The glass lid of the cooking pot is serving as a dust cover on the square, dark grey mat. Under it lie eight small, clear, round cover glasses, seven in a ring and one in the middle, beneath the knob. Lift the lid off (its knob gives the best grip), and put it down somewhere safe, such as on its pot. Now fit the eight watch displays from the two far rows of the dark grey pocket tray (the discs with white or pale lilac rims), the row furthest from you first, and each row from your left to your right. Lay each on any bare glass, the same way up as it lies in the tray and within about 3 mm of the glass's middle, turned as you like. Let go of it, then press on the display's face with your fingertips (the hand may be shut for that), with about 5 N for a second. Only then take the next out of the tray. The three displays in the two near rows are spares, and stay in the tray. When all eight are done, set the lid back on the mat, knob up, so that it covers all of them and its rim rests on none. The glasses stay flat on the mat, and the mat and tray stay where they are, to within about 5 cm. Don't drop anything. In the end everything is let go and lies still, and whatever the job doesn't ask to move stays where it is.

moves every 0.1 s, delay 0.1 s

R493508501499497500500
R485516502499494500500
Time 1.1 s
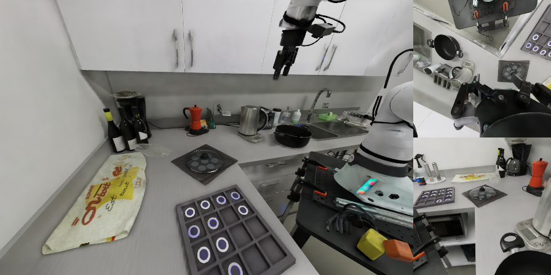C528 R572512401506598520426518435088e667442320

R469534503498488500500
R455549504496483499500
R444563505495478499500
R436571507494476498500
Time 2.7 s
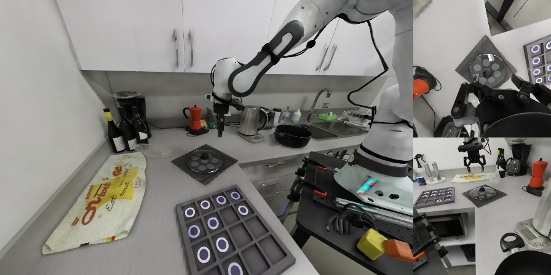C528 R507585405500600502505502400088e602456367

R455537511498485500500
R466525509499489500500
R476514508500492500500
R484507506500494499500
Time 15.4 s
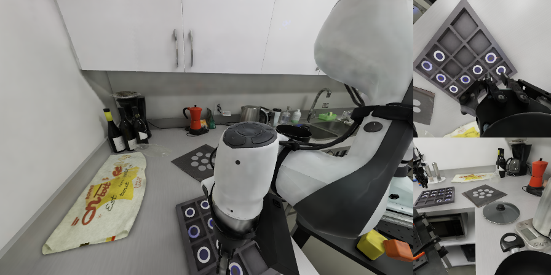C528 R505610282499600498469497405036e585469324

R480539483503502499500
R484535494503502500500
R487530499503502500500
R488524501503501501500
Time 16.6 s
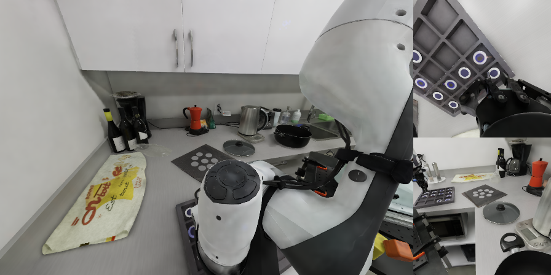C528 R501622278500600499467499406036e579479320

R498504500
hold
R500498501
R501497501
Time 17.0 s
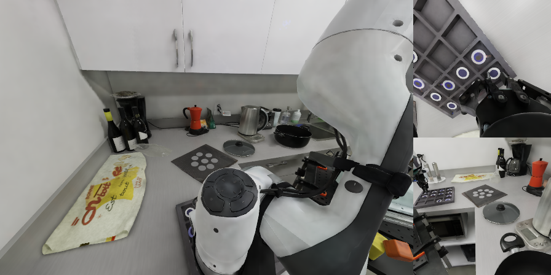C528 R500624277500600500467500406036e578481318

R502497501
R502498501
R502498501
R502498501
R502498501
R502498501
R502498501
R501501500
R499505498
R499506498
R499507498
R500507499
R500506499
R500506499
R500506499
R500506499
R500506499
R500505499499500500512
R499504498499500501512
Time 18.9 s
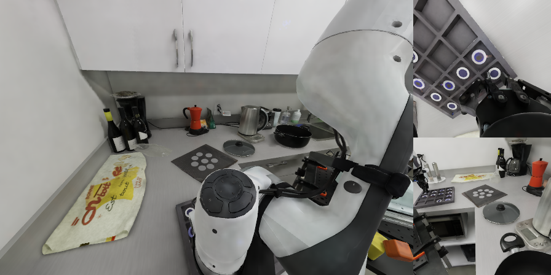C528 R500624278501600501467501406037e578482318

R498504498499500501509
R497504498
R497505498
R497506498
R497505498
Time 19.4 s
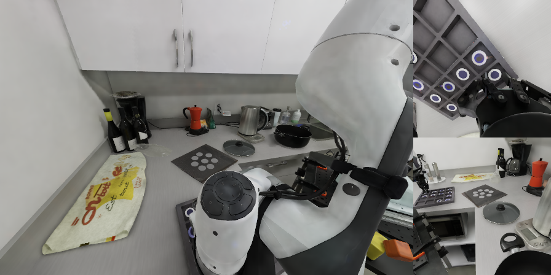C528 R501625278501600501467501406048e577482318

R497505498
R497504499
R497504499
R497503499
R497503499
R497503499
R497502499
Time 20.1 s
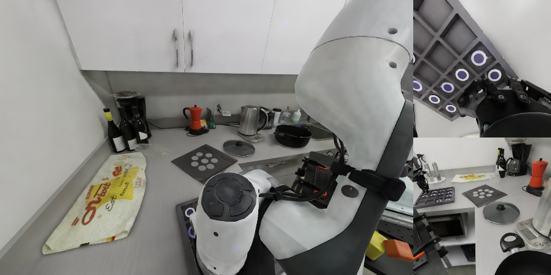C528 R501626277501600500467500406048e577483318

R498502499
R498501500
R498501500
R498501500
R498501500
R498501500
R498501500
R498501500
R498501500
R498501500
R498501500500500500460
R498501500500500500460
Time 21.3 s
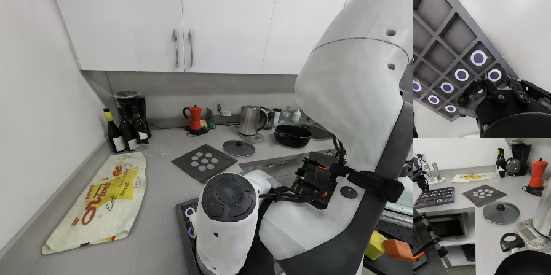C528 R501626277500600500467500406046e577483318

R498501501500500500460
R500502503500500500465
R501502503500500500465
R501502503500500500465
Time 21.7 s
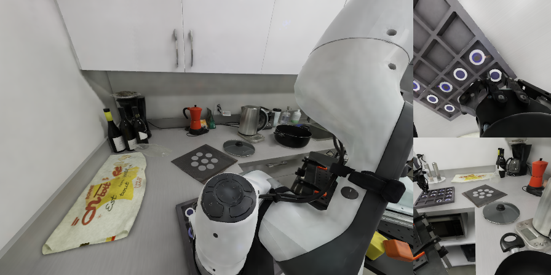C528 R500626277500600499467499406036e577483318

R501502503
R501502503
R501502503
R501502503
R503496504
R506490505
R506478505
R507466505
R505457524
R504450541
R503457566
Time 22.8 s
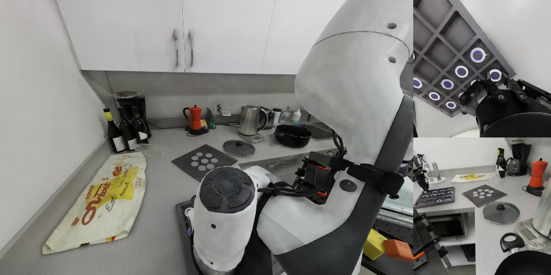C528 R498623279498600499466499406036e577481320

R504467584501498497490
R507478593501498496490
R508484593501498496490
R508486589500498497490
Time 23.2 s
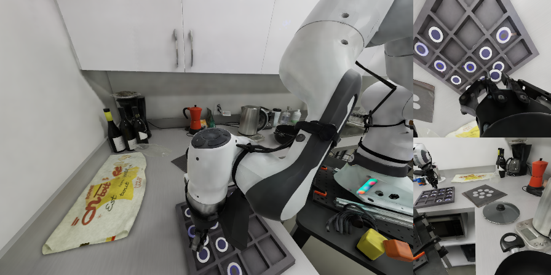C528 R492617307498600500465499406036e578476332

R506485585500497497490
R504485584499497498490
R503484583499497498490
R501484583
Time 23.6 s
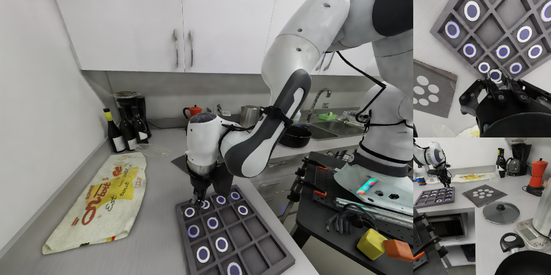C528 R490617331499600501465500406036e578475343

R498485582
R495486580
R494488579499498497490
R492492578498498497490
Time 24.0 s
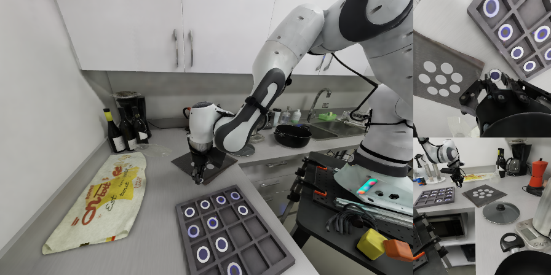C528 R487616360498600501466501406036e579476355

R490494578498498497490
R488495578497498498490
R487496578497499498490
R486496575496499498490
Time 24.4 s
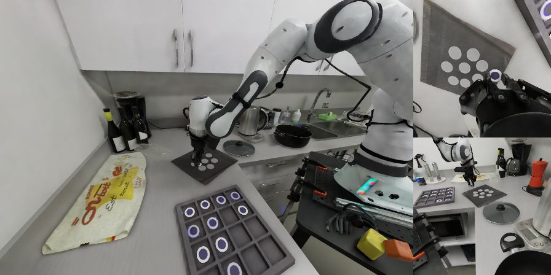C528 R484615391498600503466502406036e579482367

R485496571496499498490
R485502555496498498490
R486508540496498498490
R488514519496498498490
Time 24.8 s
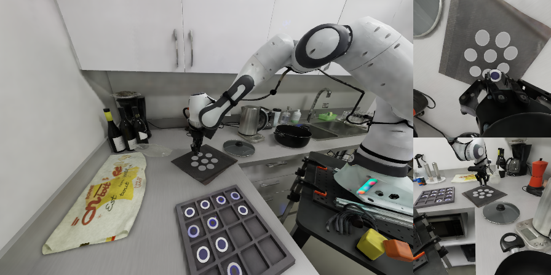C528 R482616412499600503465503406036e578490375

R490517505496498499490
R492514496496498499490
R494509493496498499490
R495503492496498499490
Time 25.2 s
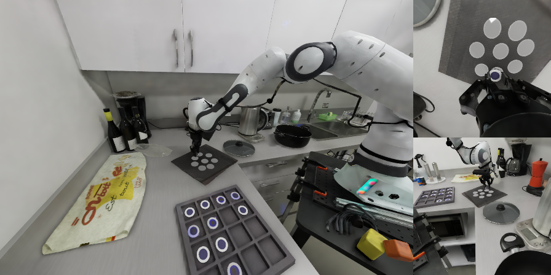C528 R480623417499600503466503406036e577499378

R496498491496498499490
R497494490496499499490
R498492490496499499490
R499490489496499499490
